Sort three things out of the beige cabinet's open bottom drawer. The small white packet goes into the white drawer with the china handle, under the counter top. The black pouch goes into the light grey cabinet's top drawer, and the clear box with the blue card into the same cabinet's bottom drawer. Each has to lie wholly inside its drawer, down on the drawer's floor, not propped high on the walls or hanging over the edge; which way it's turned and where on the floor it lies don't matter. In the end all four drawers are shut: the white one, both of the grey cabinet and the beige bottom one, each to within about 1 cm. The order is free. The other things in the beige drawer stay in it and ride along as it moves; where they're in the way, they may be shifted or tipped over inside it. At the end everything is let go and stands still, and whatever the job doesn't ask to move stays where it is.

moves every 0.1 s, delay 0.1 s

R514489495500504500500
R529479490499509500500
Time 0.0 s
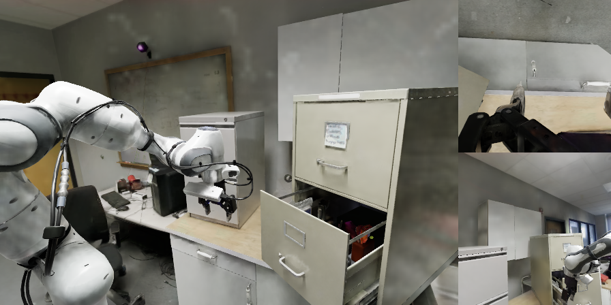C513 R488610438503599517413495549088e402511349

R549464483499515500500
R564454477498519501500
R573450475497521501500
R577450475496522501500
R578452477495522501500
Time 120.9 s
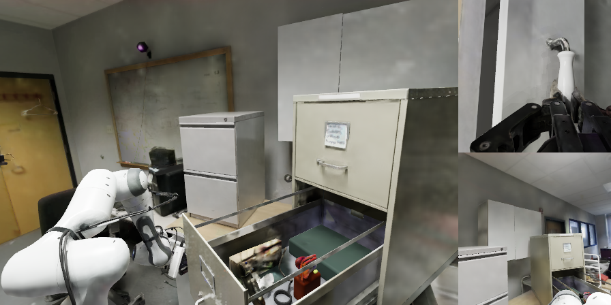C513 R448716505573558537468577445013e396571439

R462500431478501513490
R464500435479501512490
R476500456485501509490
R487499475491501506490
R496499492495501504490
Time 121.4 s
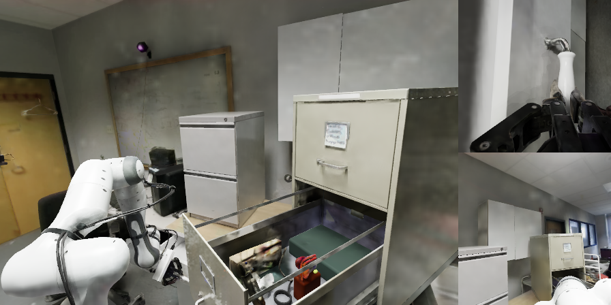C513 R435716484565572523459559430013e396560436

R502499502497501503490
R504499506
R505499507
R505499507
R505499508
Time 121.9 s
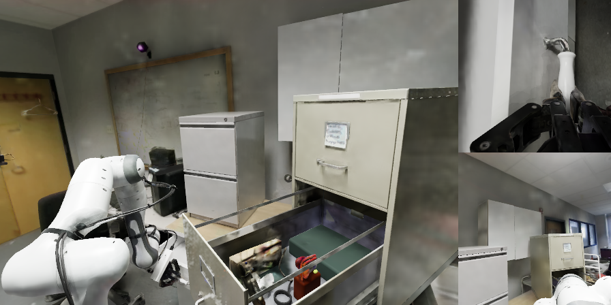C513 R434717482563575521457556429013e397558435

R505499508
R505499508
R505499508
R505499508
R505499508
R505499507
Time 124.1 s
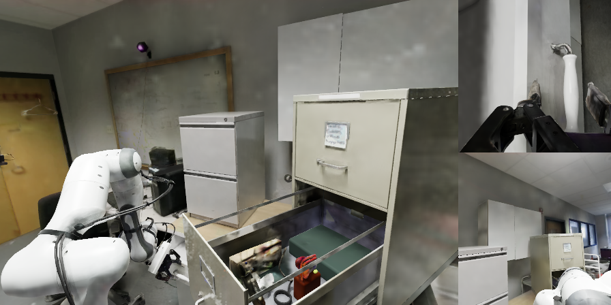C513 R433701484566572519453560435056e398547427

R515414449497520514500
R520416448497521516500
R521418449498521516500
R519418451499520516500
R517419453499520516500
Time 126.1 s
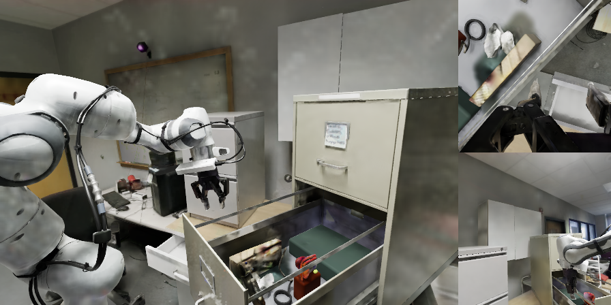C513 R490591426512599491409515539056e409513339

R566479468519522508500e499499505
R568495466518524508500e503496514
R565521470515522507500
R565541476513521505500
R558561484509518503500
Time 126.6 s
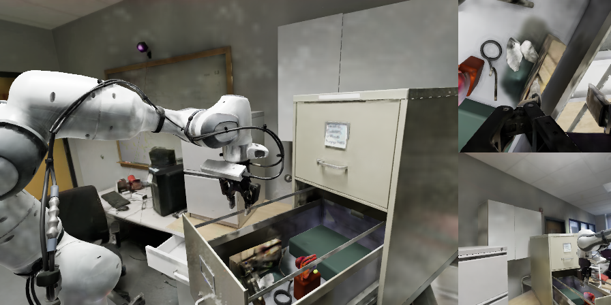C513 R511591407499599511426492567056e410514338

R552572488506515502500
R542571493503511501500
R535565495501509499500
R529549499500505497500
R525537503500502496500
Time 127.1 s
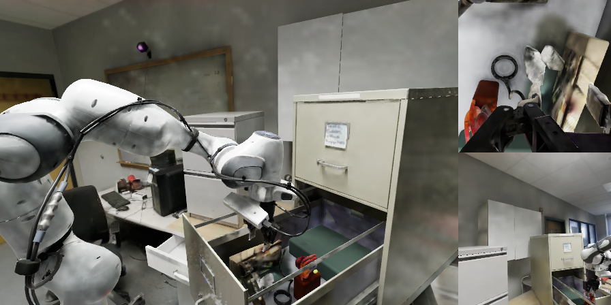C513 R522615399495599515439484577056e418512349

R521521506501500495500
R518511507502500495500
R516504508502500495500
R514501508502500495500
R514500508502499495500
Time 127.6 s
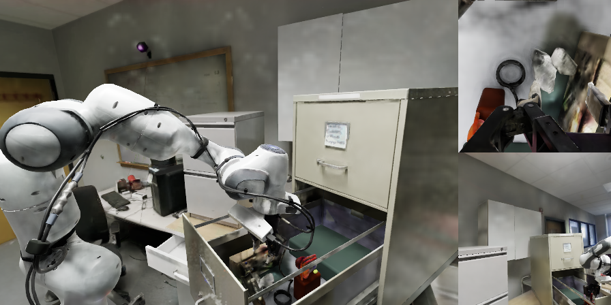C513 R523620399494599514439485578056e421512355

R514500508502499495500
R512500506502499496500
R509501504501500497500
R505501502
R503500501
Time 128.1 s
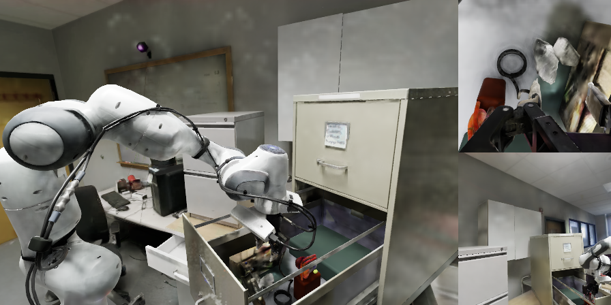C513 R527621401498599516438486578056e421512357

hold
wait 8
R499515502499499499500
R499531503498499498500
R499547505497498498500
R499560505495498497500
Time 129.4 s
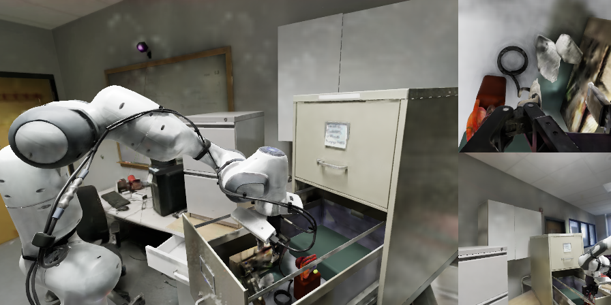C513 R527625402500599517438487577056e423512361

R500562505495499498500
R502561503495499498500
R503553502496499498500
R503546501497499498500
R502537500
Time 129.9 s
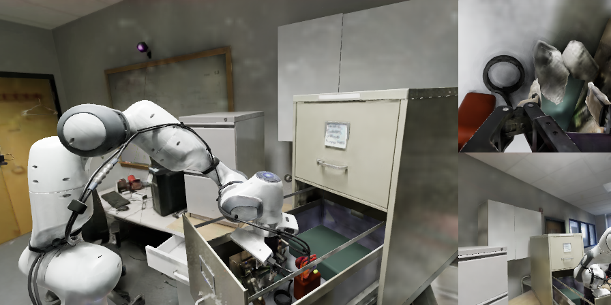C513 R526645406500599514436490577056e428515376

R502529498
R502524497
R501521498
R501515498
R501510498
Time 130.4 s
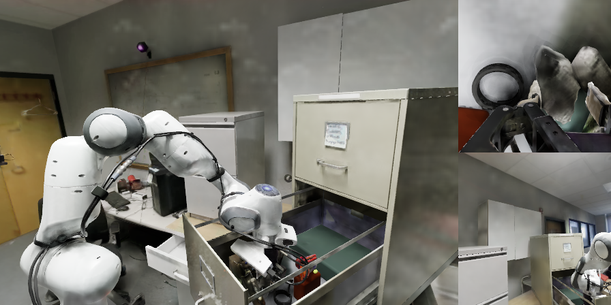C513 R527653406501599513436491577056e432518385

R501505498
R501502499
R501501499
R501501499
hold
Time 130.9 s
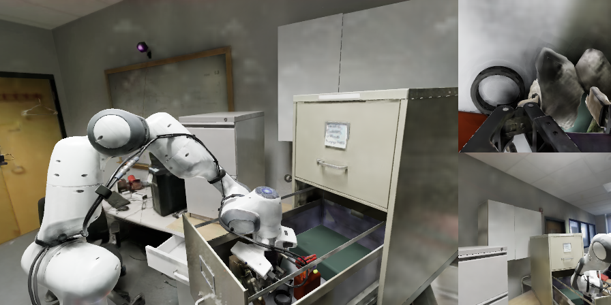C513 R527654406501599512436491576056e433519386

hold
hold
hold
hold
R499500500500500500460
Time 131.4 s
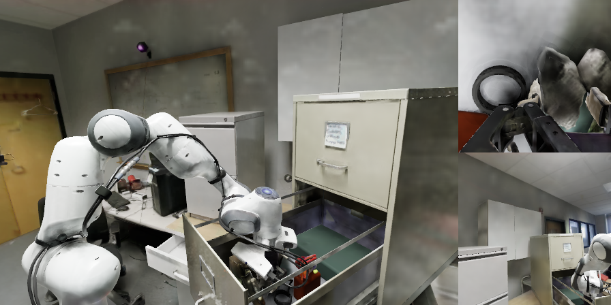C513 R527655406501599512436491576056e433519386

R499500500500500500460
R499500500500500500460
R499500499500500500460
R499500499500500500466
R499500499500500500466
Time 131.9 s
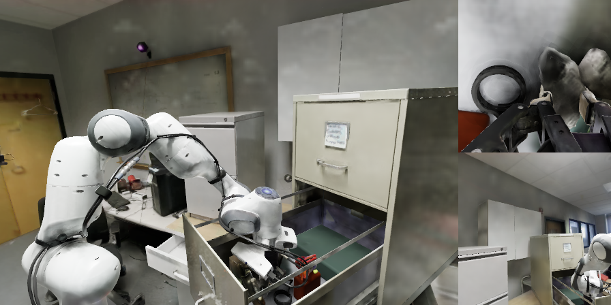C513 R527655406502599512436491576034e433519386

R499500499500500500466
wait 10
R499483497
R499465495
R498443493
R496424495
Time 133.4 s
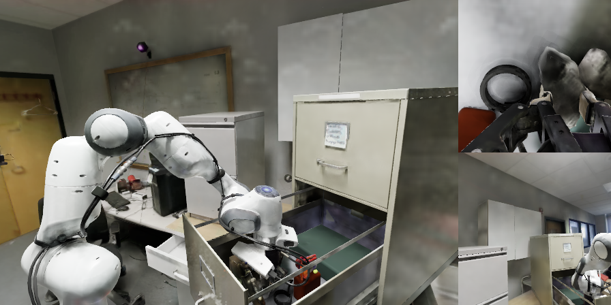C513 R528650403503599510435495575034e430517380

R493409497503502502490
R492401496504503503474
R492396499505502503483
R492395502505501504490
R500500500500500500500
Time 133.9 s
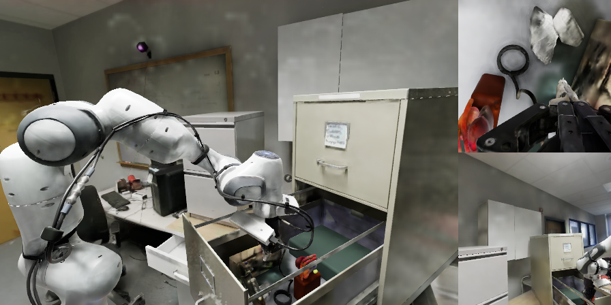C513 R526619403501599515433489574000e422512359

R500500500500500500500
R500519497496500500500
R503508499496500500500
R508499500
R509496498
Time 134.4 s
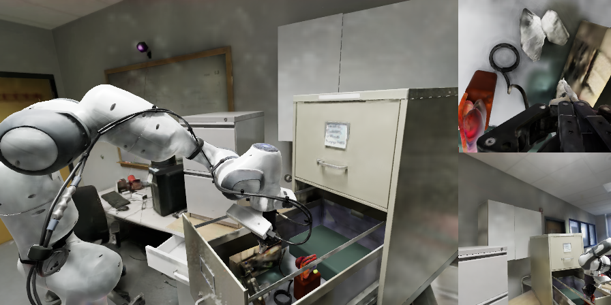C513 R524620404500599517432487573000e420512353

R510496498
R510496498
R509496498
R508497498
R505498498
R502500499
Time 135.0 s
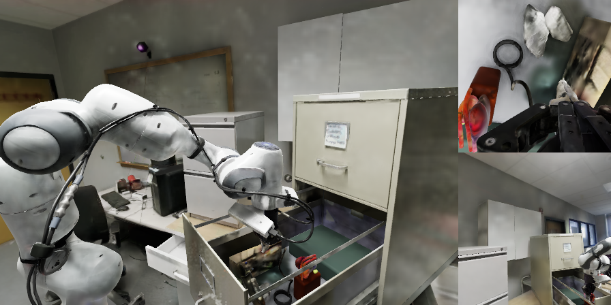C513 R526619404501599516433489573000e420512354

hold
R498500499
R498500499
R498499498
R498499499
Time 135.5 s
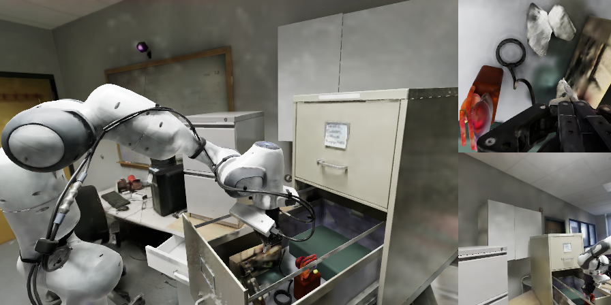C513 R527619404501599515433490573000e421512355

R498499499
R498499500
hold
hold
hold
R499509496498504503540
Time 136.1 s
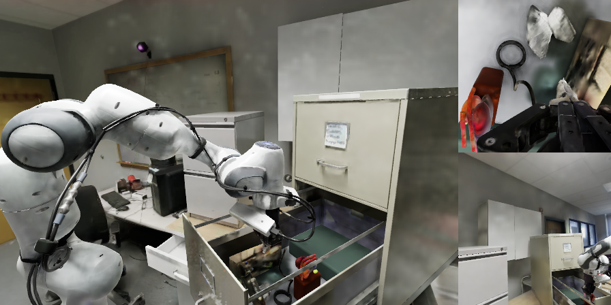C513 R527619403501599515433490573000e421512356

R499519492494507506540
R500531488491511508540
R503539487488513510540
R505545488487514510537
R507549488487514509529
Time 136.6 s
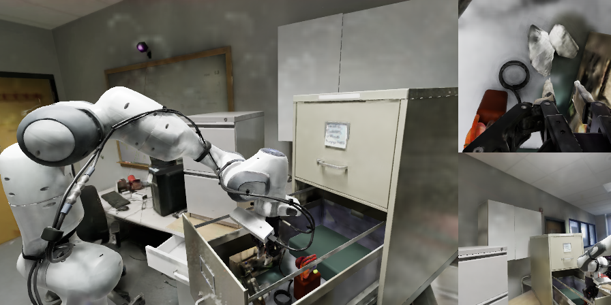C513 R524627399492599507442489580038e424513364

R506551491489511507520
R505552492491508505511
R503549493495505503500
R503546496498503501500
R504539498
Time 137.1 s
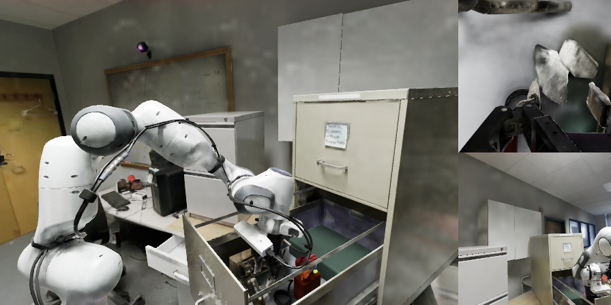C513 R523643396484599497450494587058e431517382

R504533498
R503529498
R501528498
R500528499503500499500
R500528499503500499500
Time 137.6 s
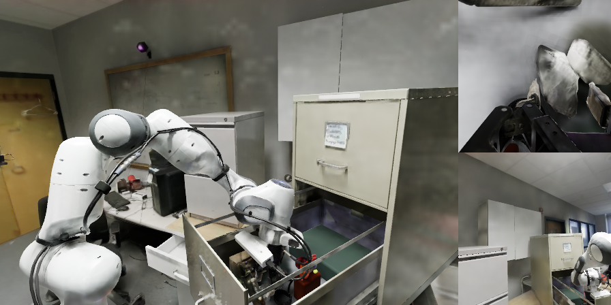C513 R523651396484599496451495587058e434520388

R501523498
R502518498
R502514498502500498500
R502511499503500498500
R501509498
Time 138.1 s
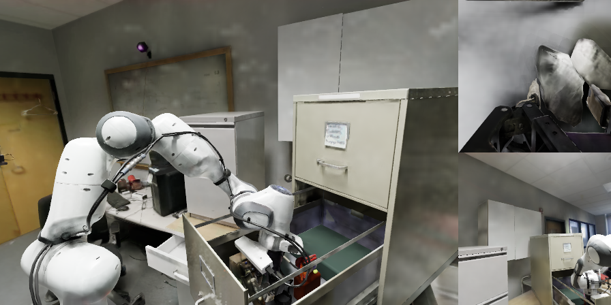C513 R523655396484599497451495587058e435522390

R500506498
R500503499
hold
hold
hold
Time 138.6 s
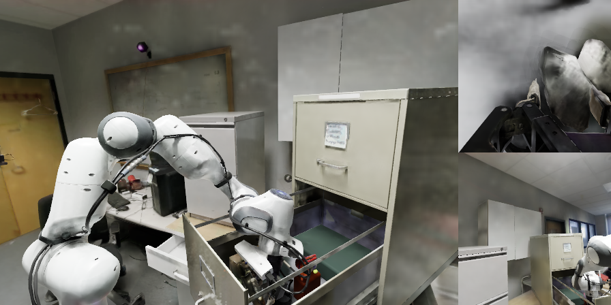C513 R523657396485599498451494587058e436522390

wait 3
R500499501500500500460
R500499501500500500460
R500499501500500500460
R500499501500500500460
R499499501500500500464
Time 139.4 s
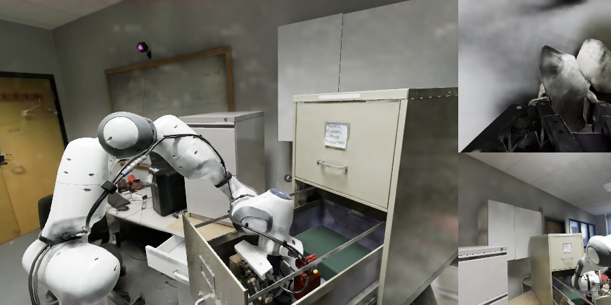C513 R523656396485599499451494587033e436522390

R498500500500500500467
R498500500500500500467
R498500500500500500467
hold
hold
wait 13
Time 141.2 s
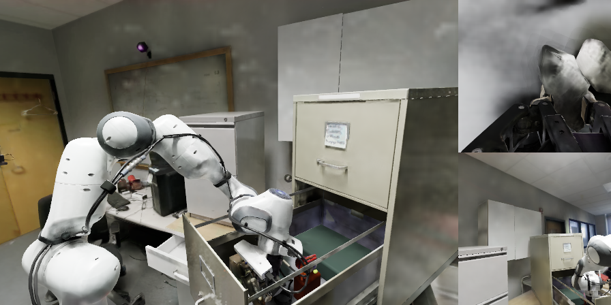C513 R523656396486599499451494587033e435521389

hold
R503486499
R505471500
R507452500
R508435502
R509417503
R508405503
R505398506502501501490
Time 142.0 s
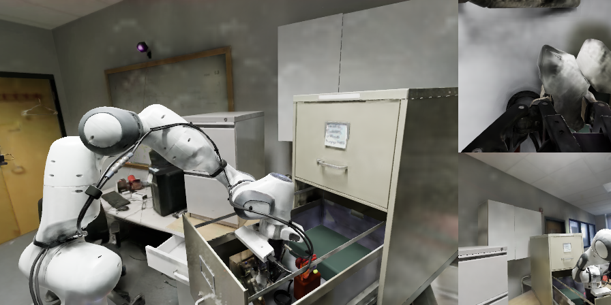C513 R524638396485599497449495586033e430517380

R503396510503501501490
R500396516505500501490
R498398521507499501490
R496401527507498501490
R494402530507498501490
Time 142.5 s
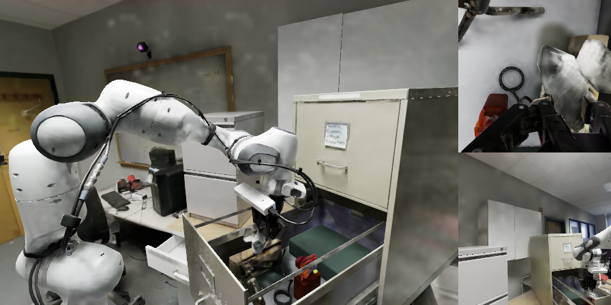C513 R523604403483598507447485584033e424512363

R487415542506495501490
R479428553505494500490
R469455567503491499490
R461476575501490499490
R457498577499489498490
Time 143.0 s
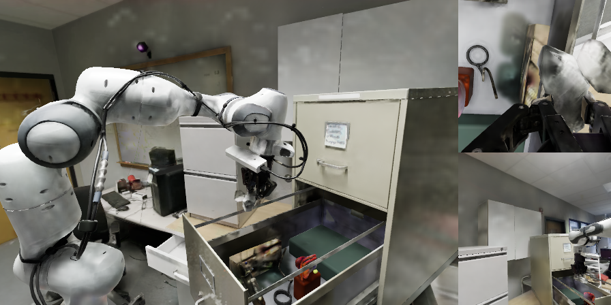C513 R515583423483598513438479576033e421512359

R456512575498489497490
R459526572497489496490
R461534569496489495490
R464541567496490494490
R466544566496490494490
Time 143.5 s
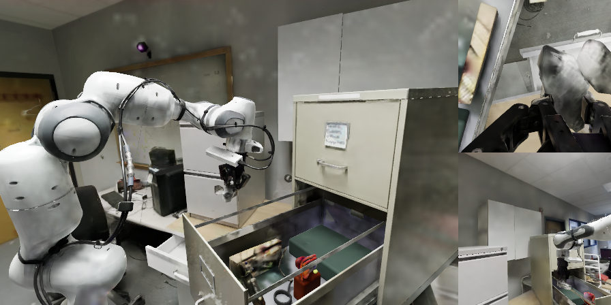C513 R497592451484598507425483564033e420512366

R467547566496491494490
R467549565496491495490
R468552565496492495490
R470555564496492495490
R471560562497493495490
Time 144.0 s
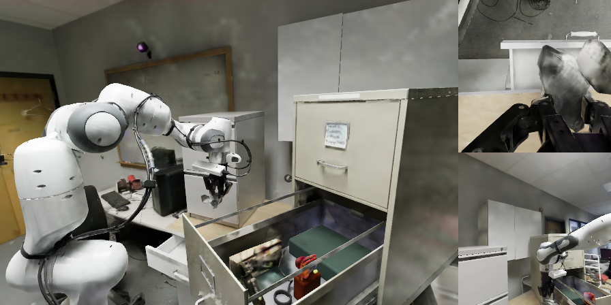C513 R481610474489599501415490552033e417514381

R472563561497494495490
R474567558498495496490
R476570556498495497490
R480575551499497497490
R482579549500498497490e499538561
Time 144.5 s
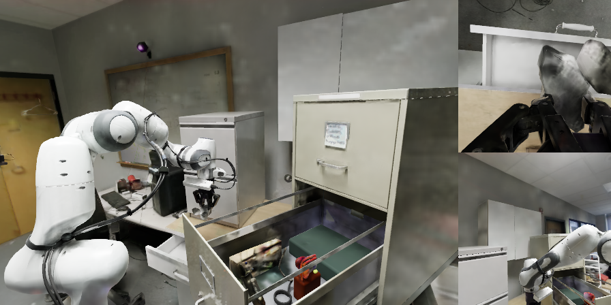C513 R468635492494600498411495545033e414521400

R486584542501500498490e502541558
R488588537502502500490
R491591531503504501490
R493593528503505501490
R493595527503504501490
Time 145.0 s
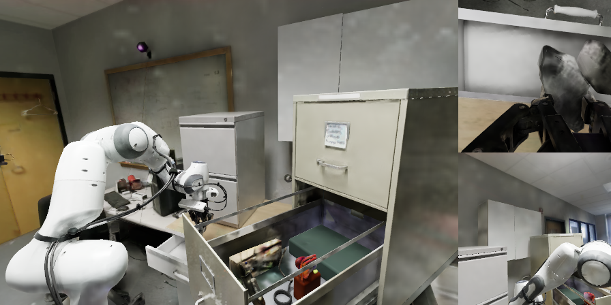C513 R460666501496600500411496546033e414534417

R493596526503503502490
R496598524503502502490
R499600521502501502490
R503595518
R505590516
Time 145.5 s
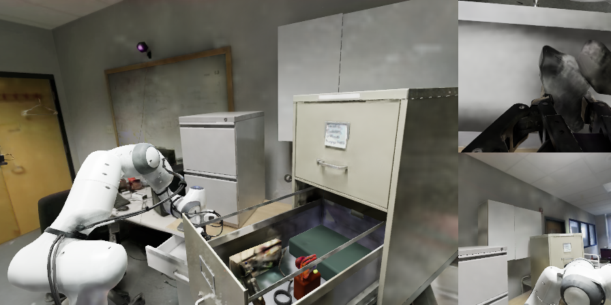C513 R456698505497600502413496549033e416551431

R506573515502500503490
R505558514502500503490
R505544513502500503490
R503536513502500503490
R502526512502500503490
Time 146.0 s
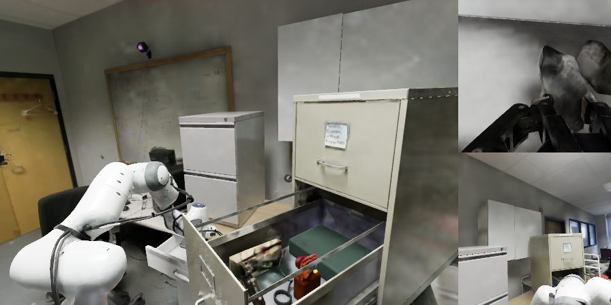C513 R457718506497600502413497549033e419567437

R501520510502500503490
R501515508502500504490e513515502
R501512507502500504490e513512501
R501511506502500504490
R502511505501500503490
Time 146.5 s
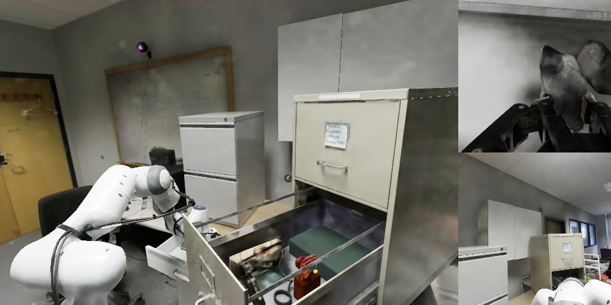C513 R457720508496600503413496549033e420570438

R502510504
R500508503
R498505502
R497502501
R498499500
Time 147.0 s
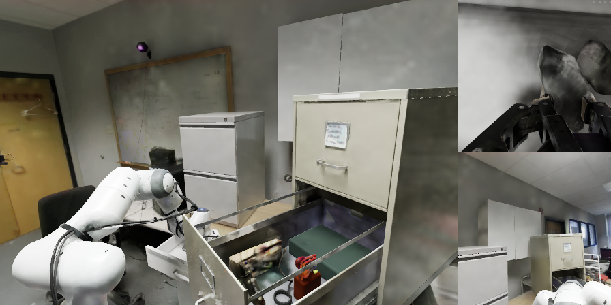C513 R458723509495600504413494549032e422573439

R499498499
R499497498
R499498497
R499498497
R500498497
R500497498
R500497498
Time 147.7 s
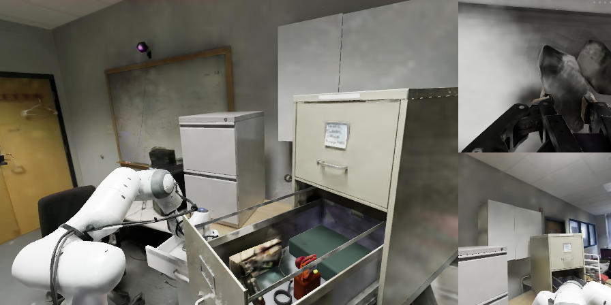C513 R457723509494600503413493549032e422573439

R500497498
R501497499
R501497499500500500526
R501497499500500500526
R500498499500500500526
R500499498500500500518
R499500498500500500509
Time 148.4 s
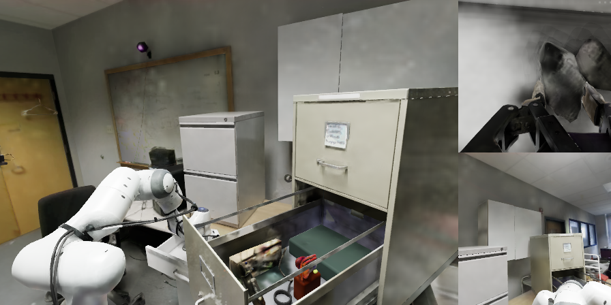C513 R458722509494600504413493549057e422573439

R499500497
R499500497
R499500498
hold
hold
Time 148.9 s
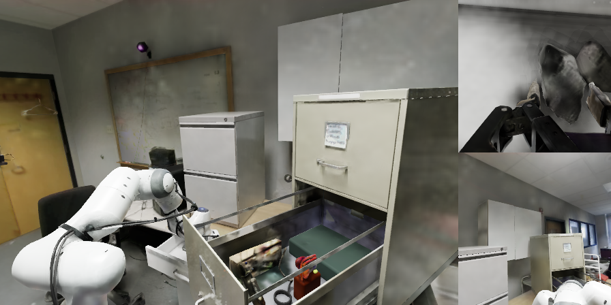C513 R457723508494600503413493549058e422572438

hold
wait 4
R499481500
R499462498
R494438490499500497500
R489420480498500496500
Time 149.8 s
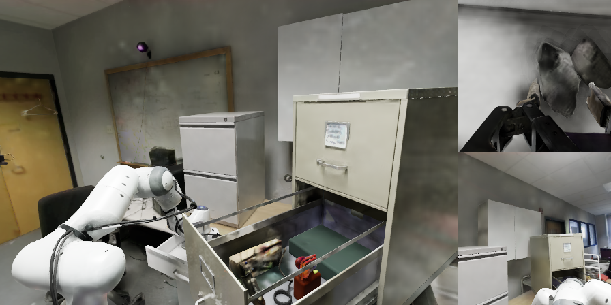C513 R457716509495600505413493548058e419566436

R475420462495501495500
R462427447493502494500
R450449433490504493500
R442468424488504493500
R441492423488504492500
